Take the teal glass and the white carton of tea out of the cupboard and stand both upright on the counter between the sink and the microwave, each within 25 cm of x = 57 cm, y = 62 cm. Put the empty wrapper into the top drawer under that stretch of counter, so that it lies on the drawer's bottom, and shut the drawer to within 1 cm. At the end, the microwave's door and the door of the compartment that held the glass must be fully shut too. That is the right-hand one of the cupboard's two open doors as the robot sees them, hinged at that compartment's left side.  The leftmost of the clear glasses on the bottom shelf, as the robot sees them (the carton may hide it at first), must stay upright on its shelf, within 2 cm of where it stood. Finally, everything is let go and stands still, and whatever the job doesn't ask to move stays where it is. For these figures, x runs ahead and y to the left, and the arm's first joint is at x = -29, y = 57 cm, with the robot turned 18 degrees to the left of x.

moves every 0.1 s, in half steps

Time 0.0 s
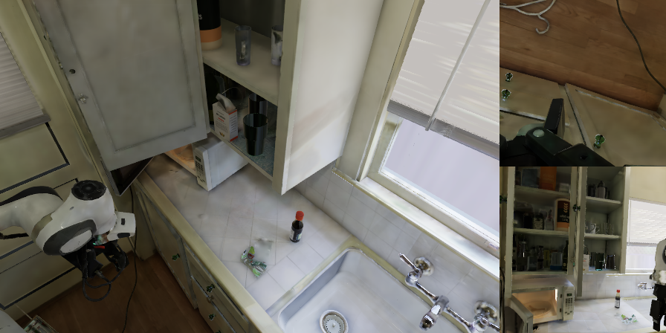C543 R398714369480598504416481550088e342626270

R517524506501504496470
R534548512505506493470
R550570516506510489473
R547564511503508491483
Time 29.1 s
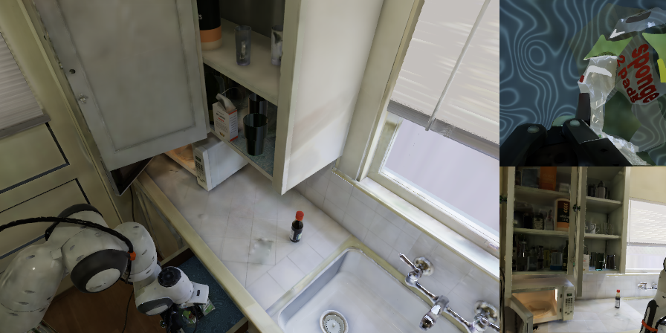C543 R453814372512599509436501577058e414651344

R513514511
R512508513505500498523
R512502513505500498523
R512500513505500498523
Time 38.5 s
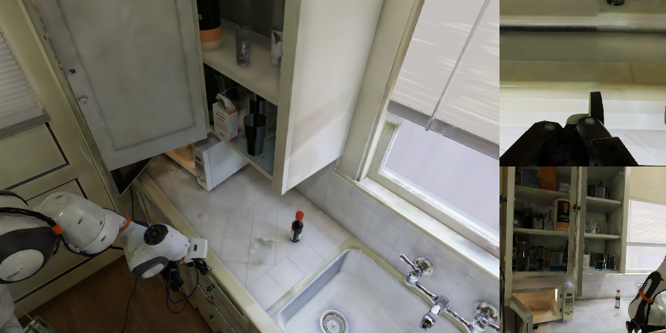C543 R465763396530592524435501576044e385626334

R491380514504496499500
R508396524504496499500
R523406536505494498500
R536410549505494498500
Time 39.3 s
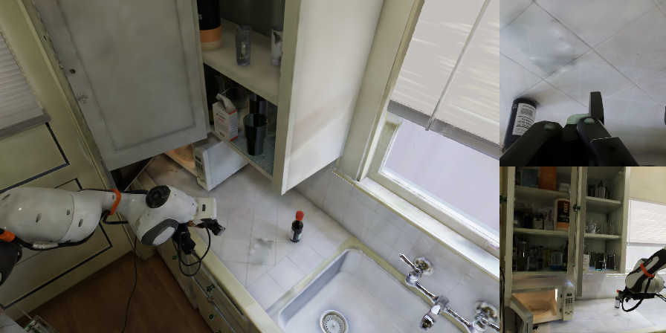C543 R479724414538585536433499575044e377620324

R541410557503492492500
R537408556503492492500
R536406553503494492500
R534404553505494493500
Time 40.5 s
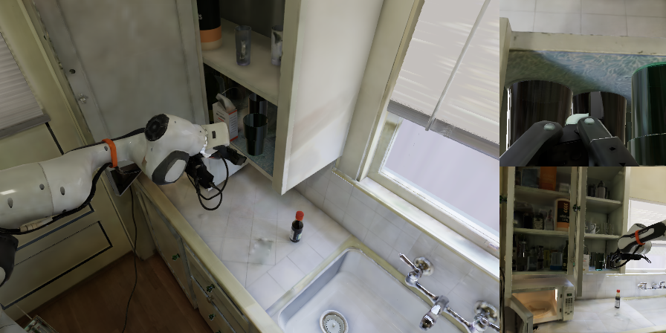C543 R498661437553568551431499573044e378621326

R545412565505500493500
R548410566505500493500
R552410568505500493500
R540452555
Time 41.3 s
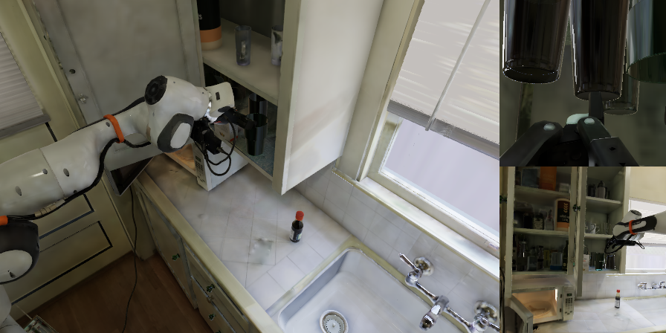C543 R506637447559561553432501574044e383625334

R505544515497498508500
R504536512498498506500
R502524507
R501510504
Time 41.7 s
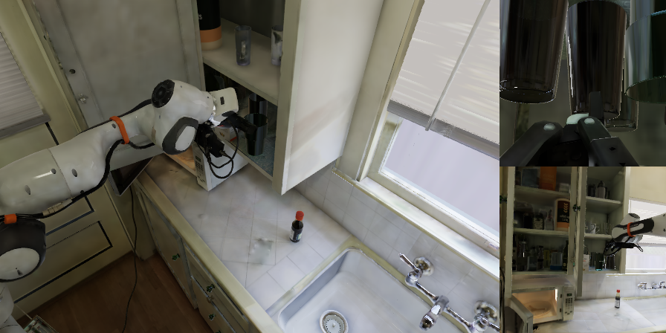C543 R507642448557563553432500574044e385627336

hold
R496496499
R497496497
R497500497
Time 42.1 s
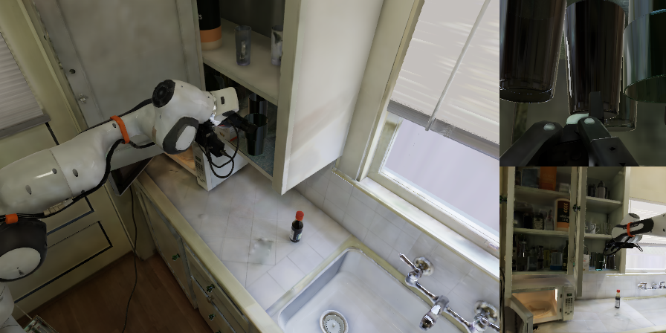C543 R507642449557563553432500573044e385627336

R497502497
R497502497
R497502497
R497502497
R497502497
R497502497
R516506521503502499500
R533512544503504497500
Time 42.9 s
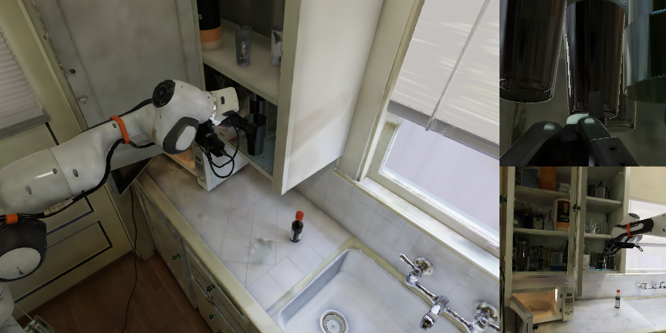C543 R507642449557563553432500573044e386627337

R547514559504506495500
R562520575506508494500
R570522583506508494500
R567518575508510494500
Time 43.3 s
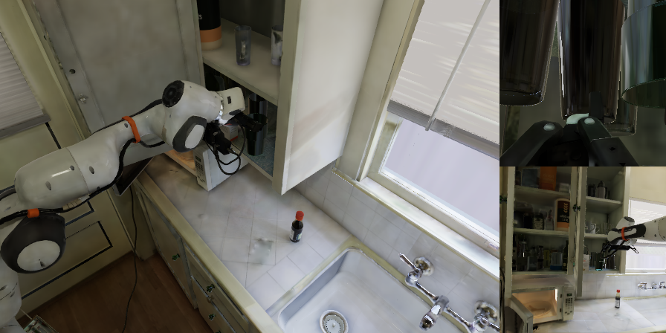C543 R512646456558562553433501574044e390633343

R557522561506508494500
R544526548506506496500
R531516532506506496500
R525512526508504496500
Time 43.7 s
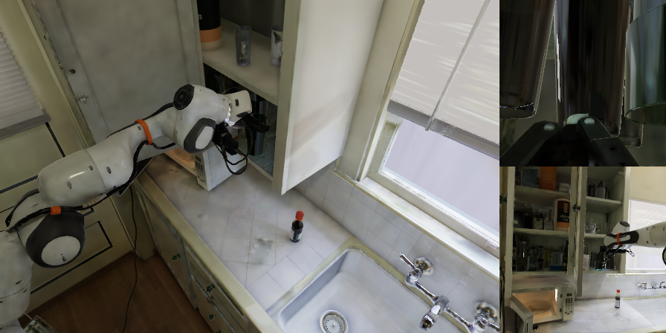C543 R517651461560561552434501575044e395639349

R522508523508504496500
R519504519508504496500
R519502519508504496500
R516502521508504496500
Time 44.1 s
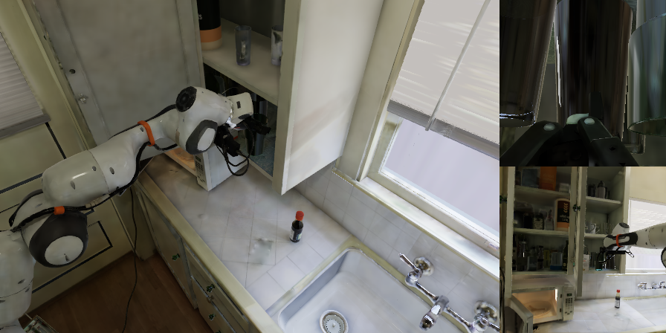C543 R518653462560562551434501575044e396640350

R514500520508504496460
R514496520508504496460
R513494517508504496460
R513494517508504496469
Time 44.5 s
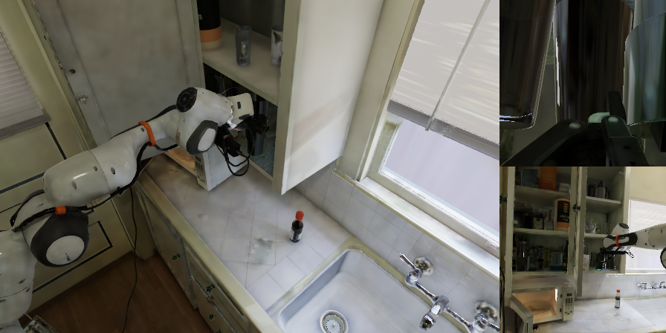C543 R518654462560562551434501575017e396640350

R514494515508504496479
R514496515508504496489
R512496515506502496492
R509498512503502497492
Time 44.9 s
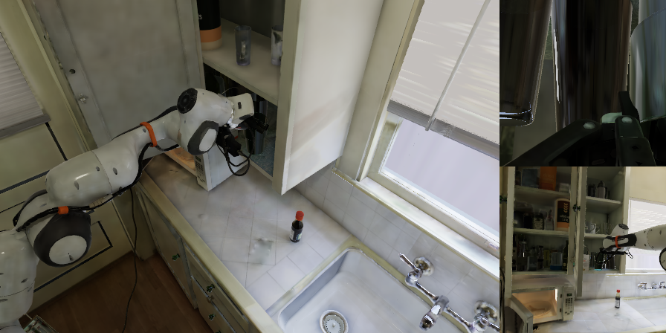C543 R520653464561560552435500576008e397641351

R506498506503500499492
R501498503
hold
hold
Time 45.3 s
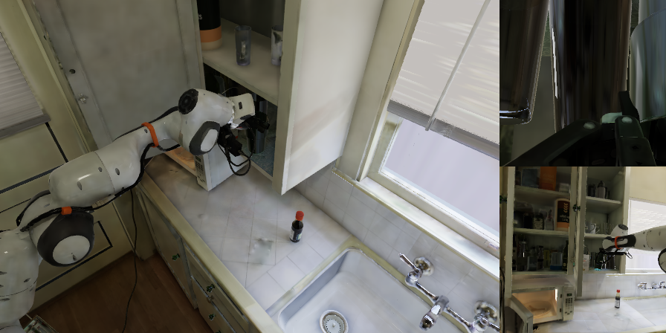C543 R520653464561559553435499576008e397642351

hold
R499486497
R499472497
R499474497
R497482497
R497496497
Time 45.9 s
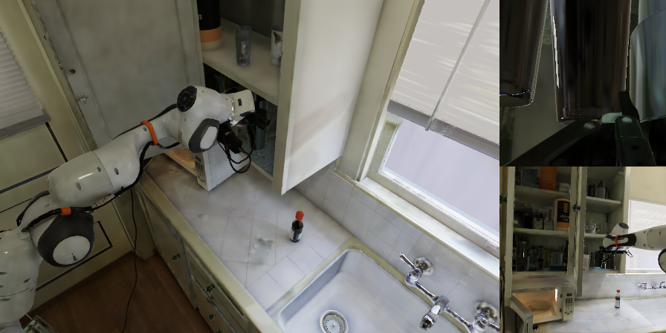C543 R521650464562557554435499576008e398642351

R496502499
R496504499
R497504497
R497500497
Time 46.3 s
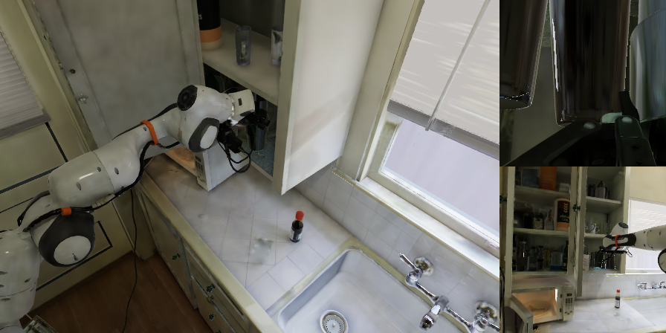C543 R520650464561558553435499576008e398643351

hold
hold
hold
hold
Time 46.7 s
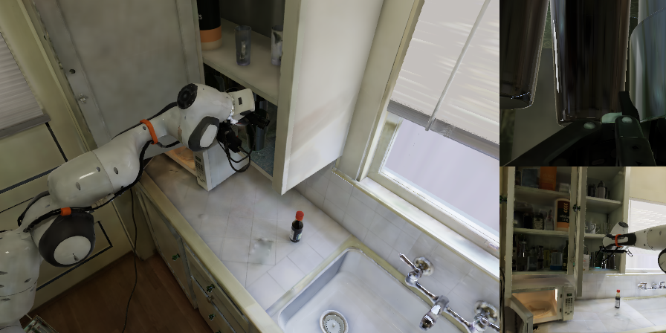C543 R520650464561559553435499576008e398643351

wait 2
R477500481
R454498462500502500493
R441498451
R422498434498504499493
R410500419
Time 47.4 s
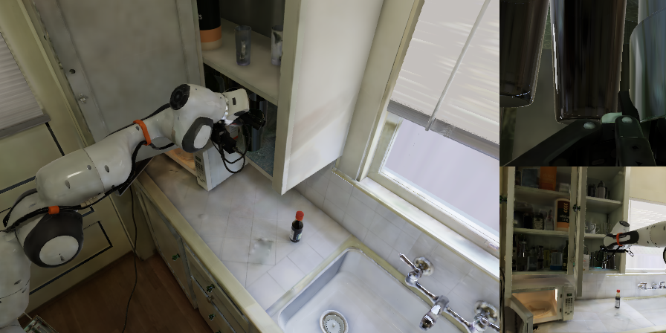C543 R515648461562559552435500576008e393637347

R413504416500506500493
R416510402
R421516393501506503493
R427520389
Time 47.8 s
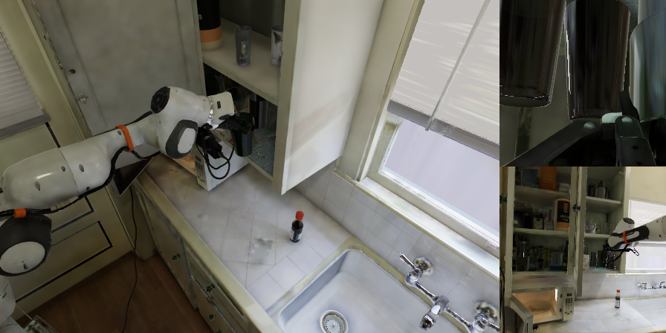C543 R507647451564559550437502578008e384627338

R439530385
R448538384503502503493
R455546382
R461540412
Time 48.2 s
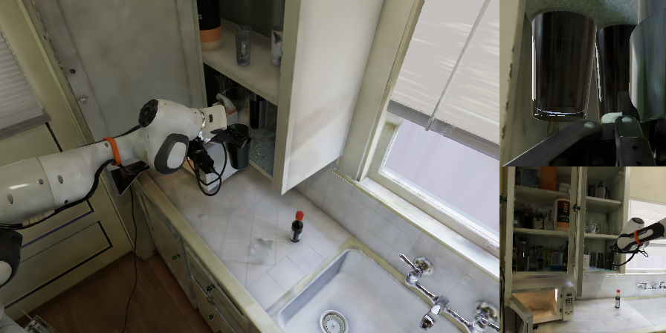C543 R504649437564559548439502579008e379622327

R466560435504500501493
R471580451
R479600458504500499493
R482582466
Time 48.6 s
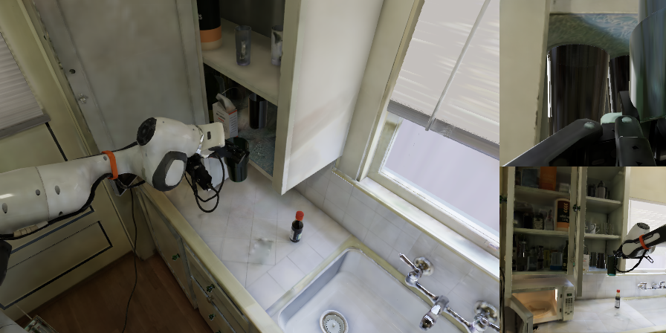C543 R503659431564560548440501580008e377620323

R486584469
R488584474
R491594478504502499493
R492578482
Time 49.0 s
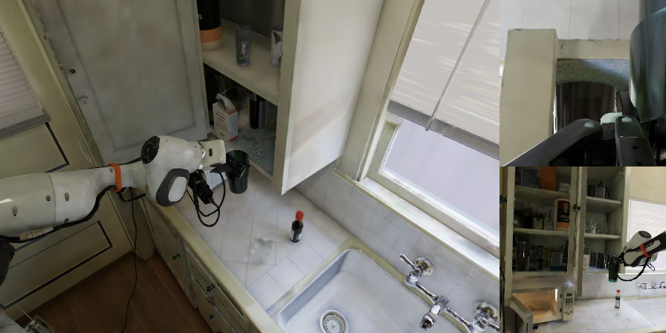C543 R503670428564560547440501580008e378620323

R495582483
R497586484
R498596482
R497578484
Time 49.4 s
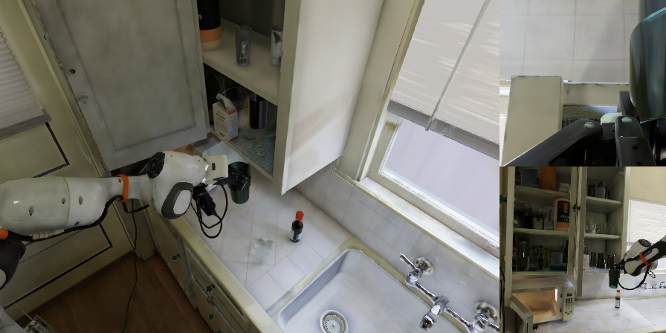C543 R505682427565560547441501580008e380622326

R495580485
R494582487506502500493
R494592487506502500493
R491576488506502500493
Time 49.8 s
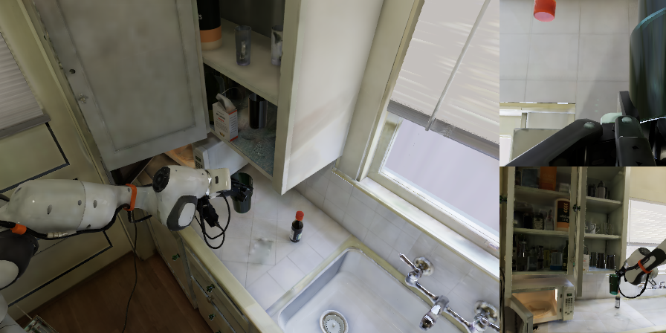C543 R506694426565560546441502581008e383624330

R495578485507502498493
R495582483507502498493
R496590482507502498493
R493574483
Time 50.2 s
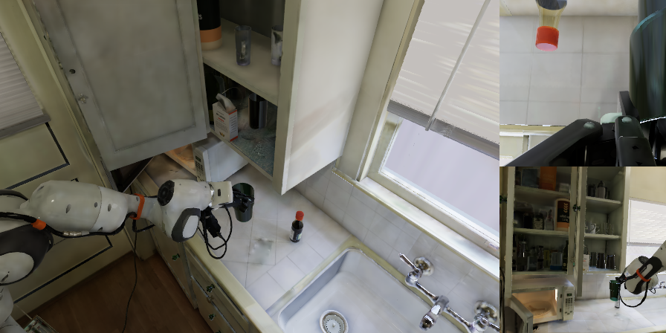C543 R507704425566560546442502581008e386626335

R495576483506502500493
R495578485506502500493
R495586485506502500493
R491568488506502500493
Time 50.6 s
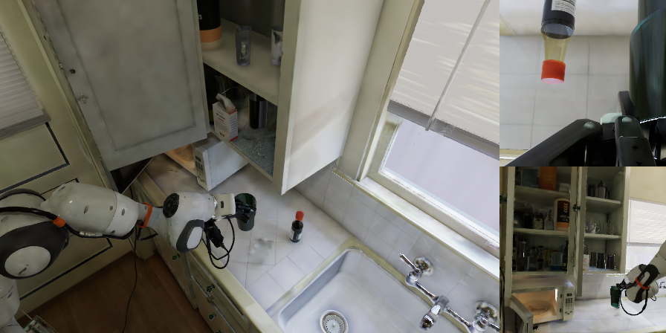C543 R509718423566560545442502582008e390631340

R491574488506502500493
R491574488507502498493
R493576489507500498493
R493566489507500498493
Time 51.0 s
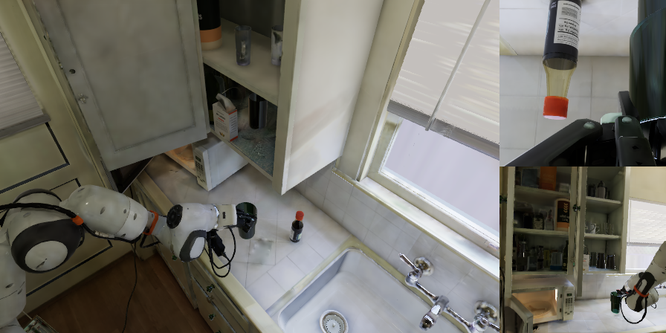C543 R510730422566561544443502582008e394636345

R493558491507500498493
R494544494507502498493
R493532495509502499493
R494524500509502499493
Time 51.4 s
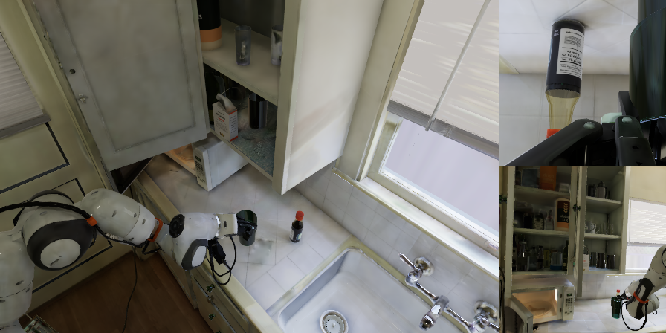C543 R510738421566561544443502582008e397640348

R494516500507500498493
R494512500507500498493
R494508500507500498493
R493508502507500498493
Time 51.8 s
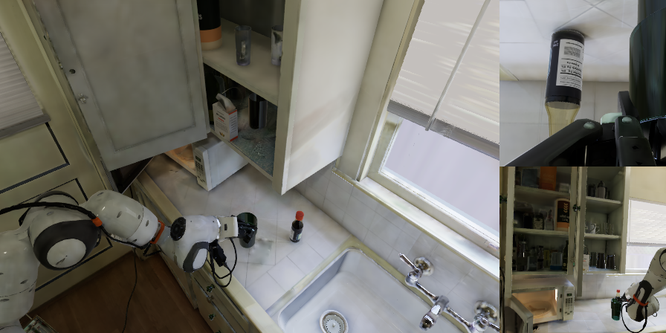C543 R511742421566561544443502582008e399642350

R491510501507500498493
R491508501508500496493
R491502501508500496533
R492500499507500498533
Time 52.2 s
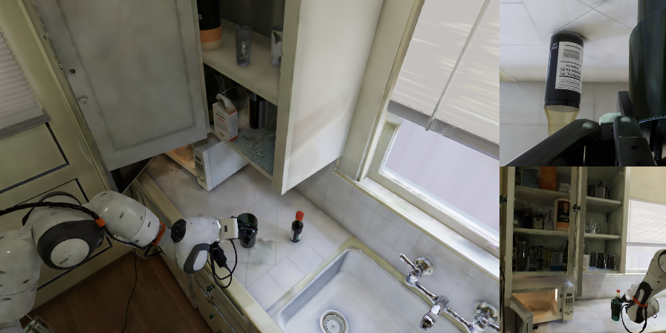C543 R511743421566560545443502582014e399643350

R490500499504500499531
R490500499504500499521
R488498498504500499512
R488498498
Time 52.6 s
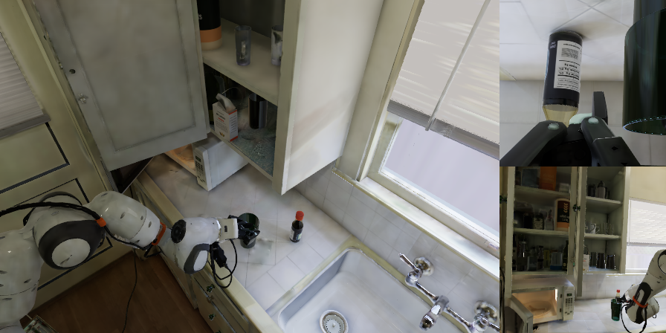C543 R511743421566560545443501582041e400643351

R489500496
R490502492
R492502493
R494500494
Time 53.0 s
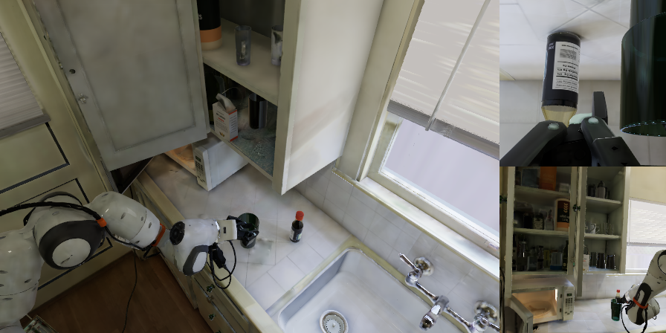C543 R510743421566559546443500582041e400643351

R497498497
R497496497
R496496499
R496496499
R496496499
R498496499
R498498499
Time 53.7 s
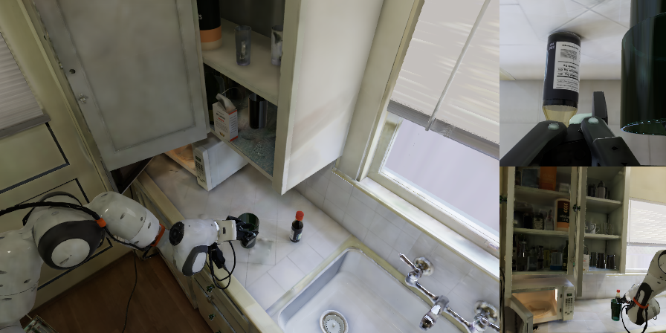C543 R510743421567559546443500582041e400643351

hold
hold
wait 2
R499456502
R497410503
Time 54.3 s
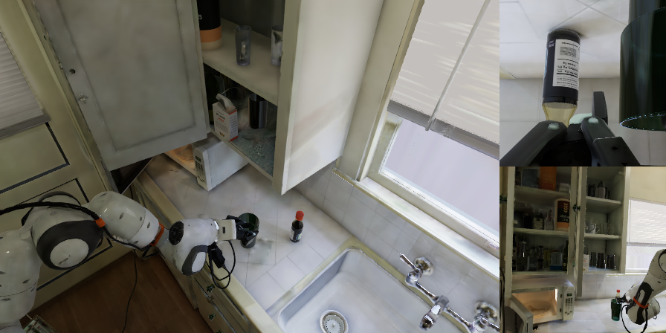C543 R510741421567559546443499582041e398641349

R477380524494494506540
R453370543487488512540
R424382564481482519540
R411396576477478522536
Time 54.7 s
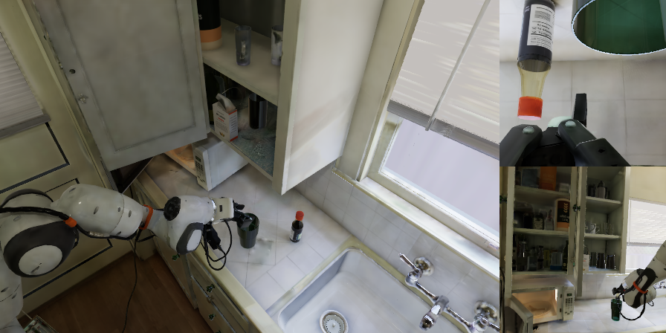C543 R503724429560565546440499580066e392632340

R414406580477476522527
R424410581476474519517
R442406579482470515508
R454402581487466512500
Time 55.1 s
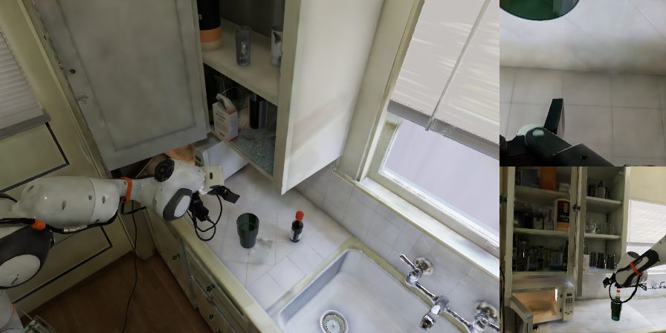C543 R487708441545576547429499570089e385625332

R472398579495460509500
R488394574501454504500
R507394564508452501500
R521396554511452498500
